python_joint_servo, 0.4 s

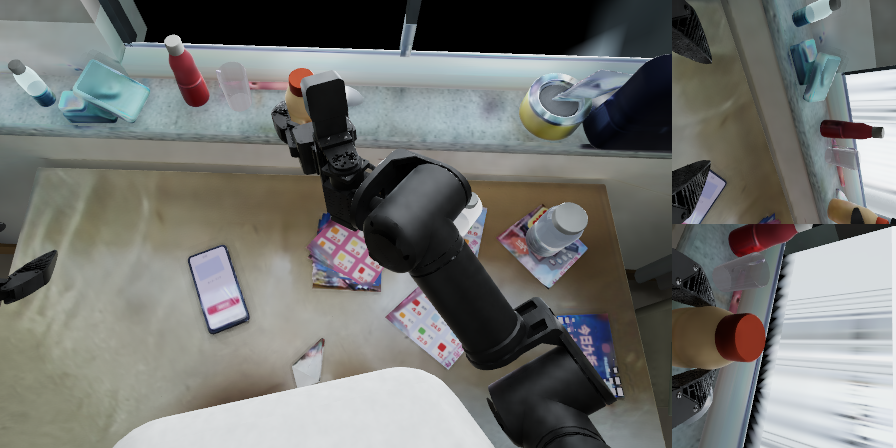R joints -35 -8 38 -100 -43 50 -34, 621 63 254, 85 31 -43, 35 -94 0, 57. L joints 13 16 45 -132 -17 55 -81, 374 444 236, 74 -32 -59, -39 -92 1, 92. Camera 159 -12 895, 36 2 -93, 5 -100 0
right.servo_j([-0.619, -0.132, 0.664, -1.745, -0.751, 0.865, -0.593])
right.gripper.move(0.057)
left.servo_j([0.220, 0.286, 0.788, -2.303, -0.290, 0.961, -1.409])
left.gripper.move(0.092)

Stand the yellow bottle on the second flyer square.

right.servo_j([-0.623, -0.134, 0.666, -1.747, -0.749, 0.860, -0.593])
right.gripper.move(0.016)
